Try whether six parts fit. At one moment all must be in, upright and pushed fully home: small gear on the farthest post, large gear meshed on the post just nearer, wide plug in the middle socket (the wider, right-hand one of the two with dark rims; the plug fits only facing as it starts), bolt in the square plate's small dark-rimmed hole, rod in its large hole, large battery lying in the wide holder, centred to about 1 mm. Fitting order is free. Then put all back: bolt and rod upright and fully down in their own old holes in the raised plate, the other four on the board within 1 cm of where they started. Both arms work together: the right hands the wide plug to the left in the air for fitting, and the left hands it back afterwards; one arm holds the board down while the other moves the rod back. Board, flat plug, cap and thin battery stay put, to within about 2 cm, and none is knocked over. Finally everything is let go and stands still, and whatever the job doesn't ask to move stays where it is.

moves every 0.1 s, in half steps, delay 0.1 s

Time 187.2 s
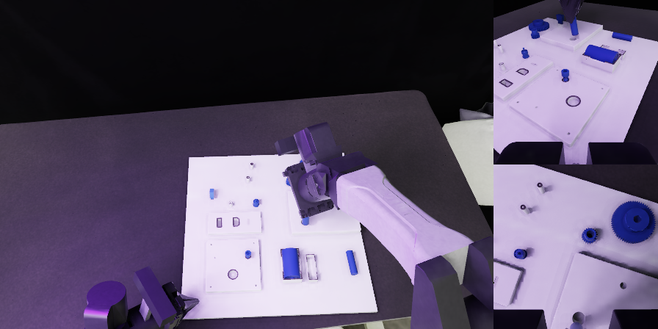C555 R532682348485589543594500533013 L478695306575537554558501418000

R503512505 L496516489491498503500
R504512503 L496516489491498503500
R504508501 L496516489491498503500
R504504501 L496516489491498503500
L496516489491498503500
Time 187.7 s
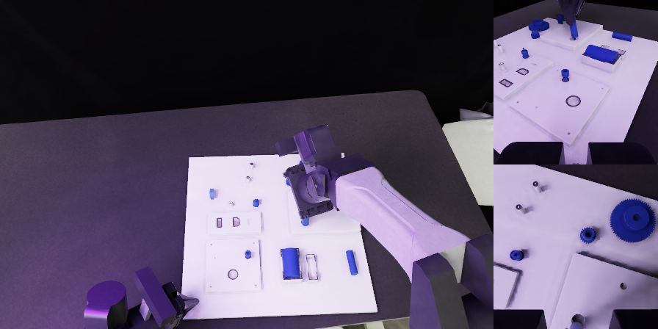C555 R532683348486589543595500531013 L478695306575537554558501418000

L496516489491498503500
L496516489491498503500
L496516489491498503500
L496516489491498503500
R500504500 L496516489491498503500
R500508500500498500490 L496516489491498503500
R500510500 L496516489491498503500
R500510500 L496516489491498503500
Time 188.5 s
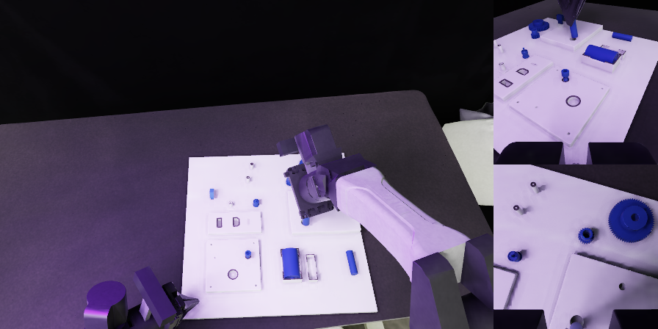C555 R533684349486589543595500531013 L478695306575537554558501418000

R498508502 L496516489491498503500
R498508502 L496516489491498503500
R498506502 L496516489491498503500
R498504502 L496516489491498503500
L496516489491498503500
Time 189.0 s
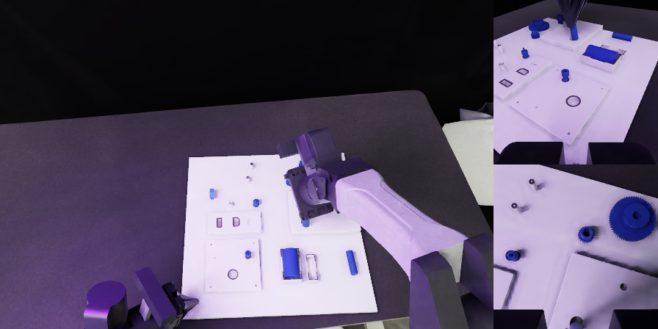C555 R533685349486589544595500531013 L478695306575537554558501418000

L496516489491498503500
L496516489491498503500
L496516489491498503500
L496516489491498503500
L496516489491498503500
L496516489491498503500
L496516489491498503500
L496516489491498503500
L496516489491498503500
L496516489491498503500
R500502500 L496516489491498503500
R500504502 L496516489491498503500
R500506502 L496516489491498503500
R500506502 L496516489491498503500
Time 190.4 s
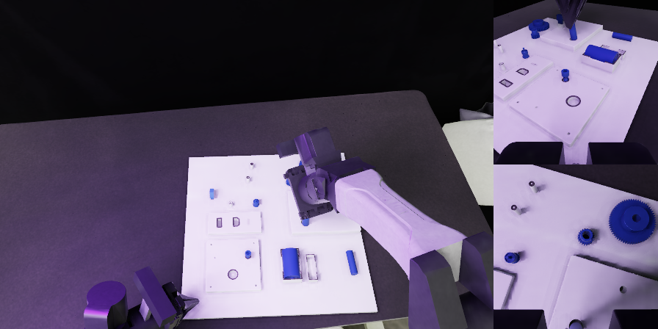C555 R533685349486589544595499531013 L478695306575537554558501418000

R500506502 L496516489491498503500
R500506502 L496516489491498503500
L496516489491498503500
R500486502 L496516489491498503500
R500484502 L496516489491498503500
